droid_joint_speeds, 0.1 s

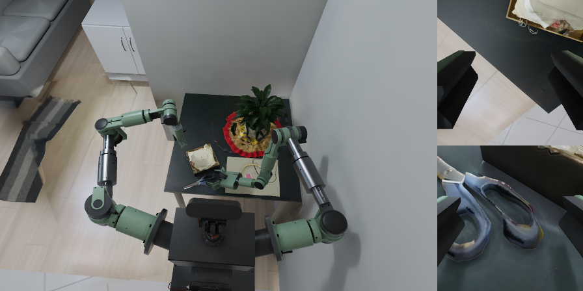R joints -2 94 106 98 -42 -60 -16, 368 46 31, 31 76 -57, 93 -38 0, 68. L joints 1 61 -20 -92 -92 98 -30, 487 237 202, 1 0 -100, -73 -68 0, 53. Camera -193 -21 1360, 51 3 -86, 7 -100 1

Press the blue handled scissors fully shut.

[-0.02, 0.01, 0.00, -0.03, 0.01, 0.01, 0.00, 0.07, 0.00, 0.00, 0.00, 0.00, 0.00, 0.00, 0.00, 0.28]
